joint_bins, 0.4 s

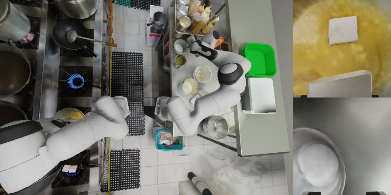R joints -61 -54 -140 -99 -34 145 87, 619 -473 137, 17 14 -98, -75 -62 -21, 40. L joints -62 28 -13 -146 42 171 -69, -47 620 93, 1 0 -100, 2 100 0, 49. Camera 54 105 1045, 9 -15 -98, -1 -99 15

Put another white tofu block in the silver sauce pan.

128 128 128 128 128 128 128 131 100 148 150 139 139 142 108 162
